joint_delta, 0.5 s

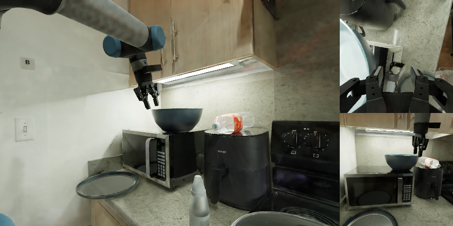R joints -175 -85 80 -99 -100 103, 573 146 426, 25 -15 -96, -95 14 -27, 48. Camera -27 -307 381, 86 51 0, 51 -86 -2

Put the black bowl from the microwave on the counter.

R489567377531556503500
